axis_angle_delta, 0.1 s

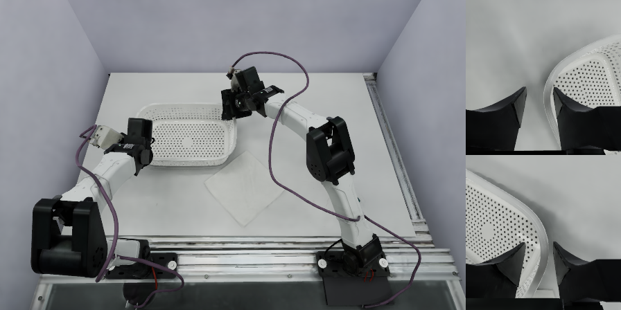R 502 51 75, 49 51 -71, 45 -84 -30, 44. L 314 358 92, 44 57 -69, 89 -39 25, 44. Camera -114 43 856, 50 -1 -87, -1 -100 0

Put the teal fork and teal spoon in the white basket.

right position: 0.1 0.2 0.2; rotation: 0.35 -0.81 0.47 0.5; gripper: 4.4
left position: 0.2 -0.1 0.1; rotation: -0.34 -0.27 -0.90 0.7; gripper: 4.4
